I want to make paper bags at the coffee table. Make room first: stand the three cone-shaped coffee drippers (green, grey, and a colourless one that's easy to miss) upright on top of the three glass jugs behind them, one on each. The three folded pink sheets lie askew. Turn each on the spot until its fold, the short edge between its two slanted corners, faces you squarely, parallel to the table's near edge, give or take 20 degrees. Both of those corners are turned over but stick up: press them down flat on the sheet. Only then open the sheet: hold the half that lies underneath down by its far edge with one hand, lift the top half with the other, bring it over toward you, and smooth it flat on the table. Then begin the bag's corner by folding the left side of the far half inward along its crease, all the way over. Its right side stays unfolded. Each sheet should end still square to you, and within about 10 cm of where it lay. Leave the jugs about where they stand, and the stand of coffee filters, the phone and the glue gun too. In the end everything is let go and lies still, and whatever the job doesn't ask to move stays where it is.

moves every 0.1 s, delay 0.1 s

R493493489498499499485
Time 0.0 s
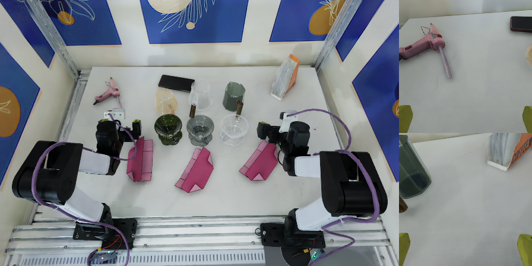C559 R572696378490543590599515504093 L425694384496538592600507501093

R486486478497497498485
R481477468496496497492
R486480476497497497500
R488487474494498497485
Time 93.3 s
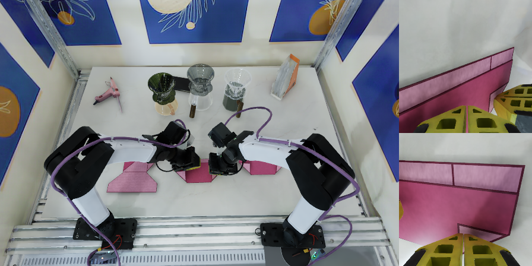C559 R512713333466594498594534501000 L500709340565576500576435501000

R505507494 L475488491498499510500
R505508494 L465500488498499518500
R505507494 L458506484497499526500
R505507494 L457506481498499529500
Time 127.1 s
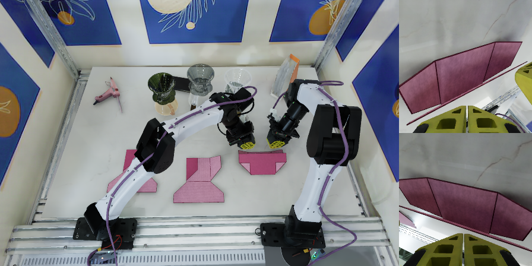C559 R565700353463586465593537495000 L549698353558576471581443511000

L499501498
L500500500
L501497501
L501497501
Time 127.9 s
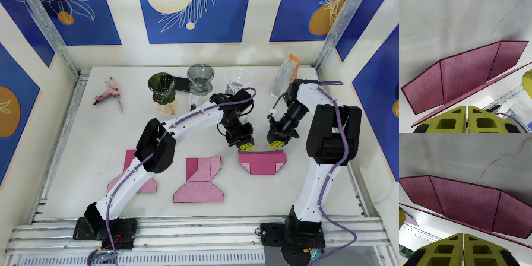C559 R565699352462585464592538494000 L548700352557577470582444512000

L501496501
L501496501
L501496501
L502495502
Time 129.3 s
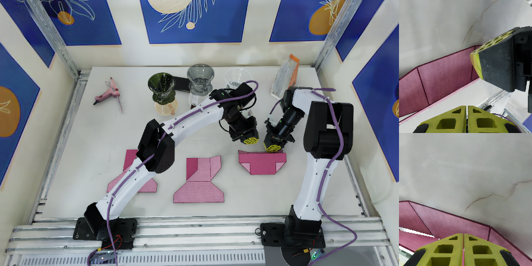C559 R565711353462585463592538493000 L552694356562574474578438508000

R499515499 L492546496494500510500
R499513499 L492547495495500509500
R499513499 L492545494495500508500
R499513500 L490532488496500508500
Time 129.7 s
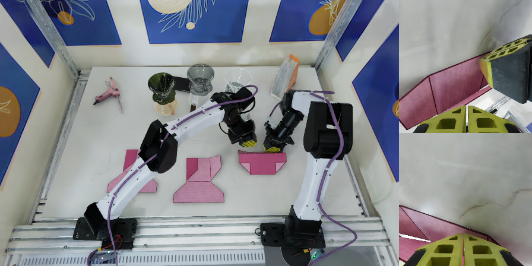C559 R565712353462585463592538493000 L551701356559576472580441510000

R499513500 L489519482497501508500
R499513499 L492503478499501507500
R499513499 L495484478501500505500
R499513499 L501473476503501504500
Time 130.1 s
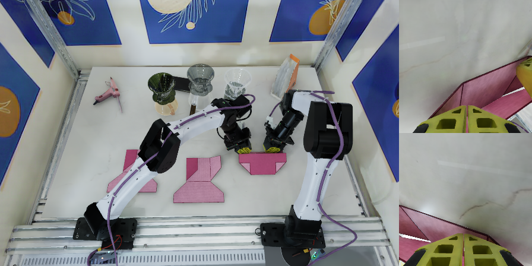C559 R565712353462585463592538493000 L547708352553578468584448512000

R500513499 L503474472502501506500
R500513499 L505485466503500510500
R499513499 L505493461505498514500
R499513499 L506498454509497514500
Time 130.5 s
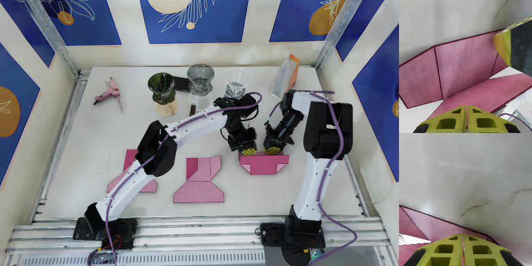C559 R565712353462585463592538493000 L550700346552580471585448508000

R499513499 L507497451513495511500
R500513499 L502497467511495508500
R500513499 L503506476513493505500
R499513499 L505517481514492503500
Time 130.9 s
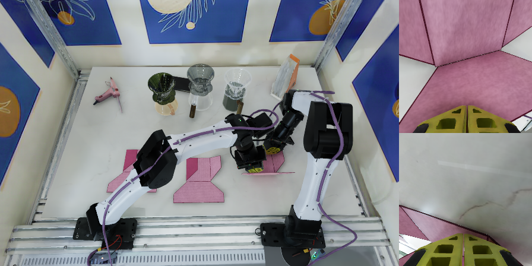C559 R565712353462585463592538493000 L553699329544587476590456503000

R499513499 L500521486512492504500
R500513499 L503526487511494502500
R500513499 L506529487511495500500
R499513500 L502529494509495500500
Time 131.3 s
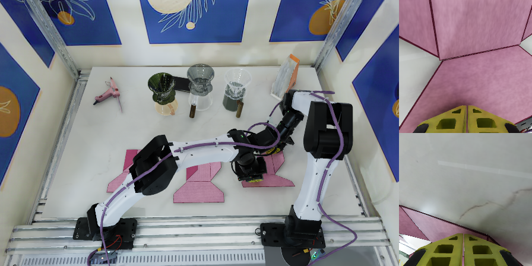C559 R565712353462585463592538493000 L552706323541590485591459503000

R499512499 L501526501507496500500
R499513504507501503500 L502514501505496499500
R499514509513502505500 L501508497505497499500
R499514508518503508500 L500507492504497500500
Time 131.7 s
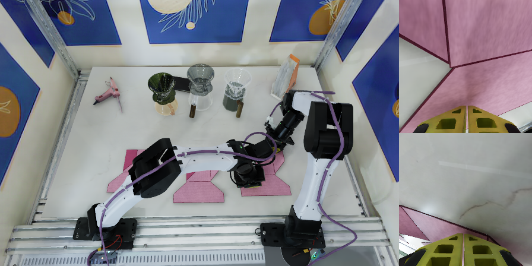C559 R565712353460584464591540492000 L551712321542590489591458502000

R500513507522503508500 L500507488504497501500
R502512502524503509500 L497508483503498502500
R504512496524502508500 L493510479502498502500
R503511496518500505500 L492495485502498503514
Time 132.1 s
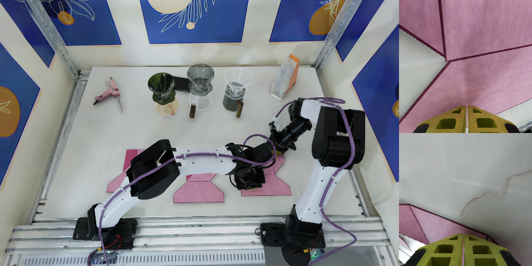C559 R565713353449584482586550492000 L552712319544589492590456502000

R502511497511498501500 L492480494501498503508
R503511497505497498500 L493480499501498504505
R504511496503497497500 L495476510502498503500
R504511496503497497500 L498473518502498501500
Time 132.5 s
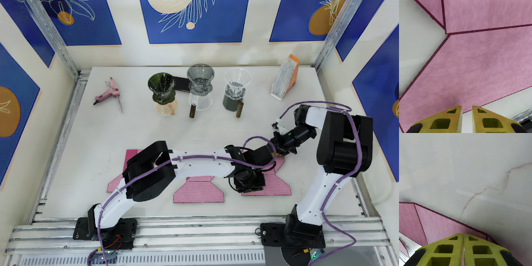C559 R565713353444583492583555495000 L551709317544589491590456502007

R504511496503497497500 L493477529503498499512
R504511496503497497500 L486482541504498498512
R503511496503497496500 L482488543504498498507
R503511496503497496500 L480491540503500497513
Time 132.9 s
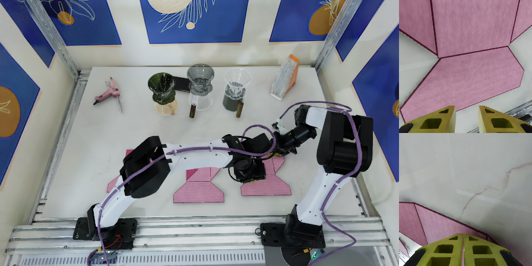C559 R565713353444583492583556496000 L551702326547588495588453504018

R504511496503497496500 L480495536502502497513
R504511496502497496500 L483496531502503496507
R504511496502497496500 L485495534503503494517
R504511496502497496500 L485493535503503493517
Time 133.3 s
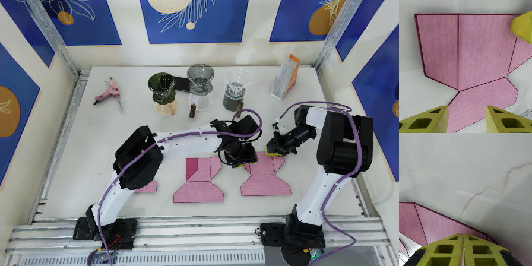C559 R565713353444583492583556496000 L544701339550587498587451505034

R504511497502497496500 L487492534504503493509
R504511496502497496500 L492495529503503494500
R504511496502497496500 L496500522503503495500
R504511496502497496500 L501507513502503497500
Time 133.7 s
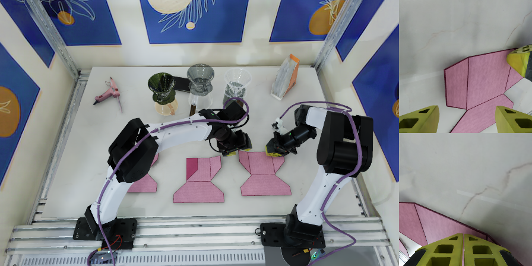C559 R565713353444583492583556496000 L539699351554584500584446505046

R504510496502497496500 L505513508502503498500
R504511496502497496500 L505518506501503499500
R504511496502497496500 L505522506
R504511496502497496500 L503524505
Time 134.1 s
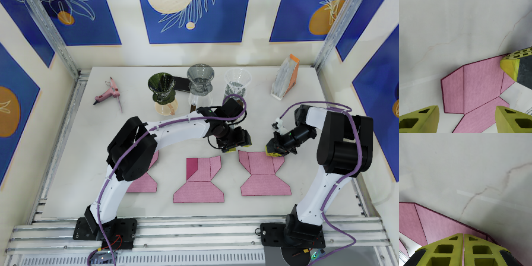C559 R565713353444583492583556496000 L540698353557582501582443502046

R504511497502497496500 L501527503
R504511496502497496500 L500528502
R504510497502497496500 L499530500
R504511496502497496500 L497533499
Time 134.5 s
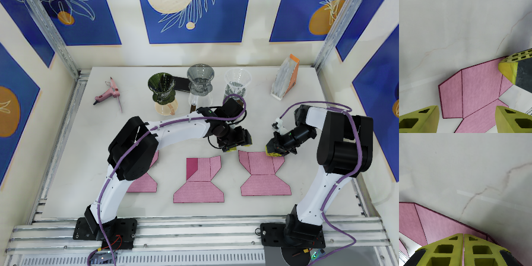C559 R565713353444583492583556496000 L541699354559581501581441501046

R504510497503497496500 L496534498498501503500
R504511496502497496500 L497531499498501503500
R504511496502497496500 L498528500498500503500
R504511496502497496500 L498526500498500503500
